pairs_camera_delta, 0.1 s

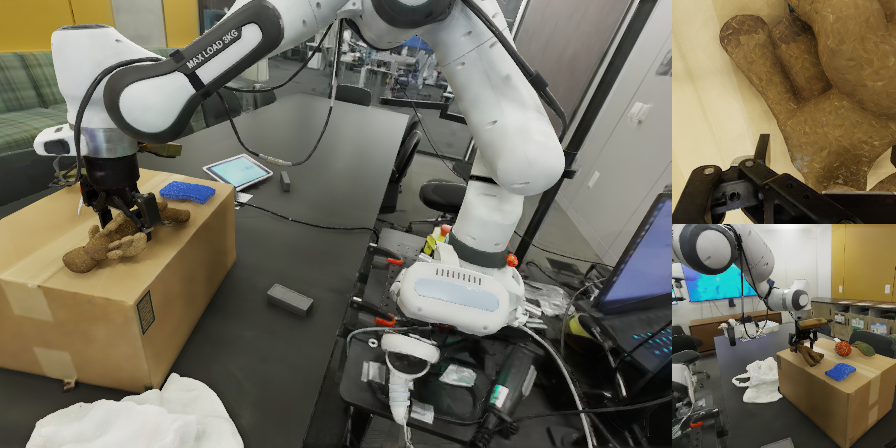R -400 21 623, -14 85 51, 93 29 -22, 84. Camera 685, 14 -84 -52

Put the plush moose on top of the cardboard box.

position x=+9 y=-44 z=-25 grip=+1
